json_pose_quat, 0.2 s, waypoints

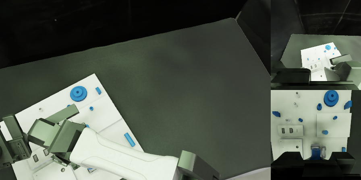R 276 99 72, 23 6 -97, 25 -97 0, 29. L 332 244 230, 74 -1 -67, -2 -100 0, 74. Camera 140 -7 754, 41 -12 -90, -29 -96 0
{"right": {"position": [0.276, 0.099, 0.072], "rotation": [0.014, -0.985, -0.127, -0.117], "gripper": 0.029}, "left": {"position": [0.332, 0.244, 0.230], "rotation": [0.005, 0.914, -0.006, 0.405], "gripper": 0.074}}

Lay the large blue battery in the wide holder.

{"right": {"position": [0.276, 0.102, 0.073], "rotation": [0.017, -0.984, -0.129, -0.120], "gripper": 0.000}}
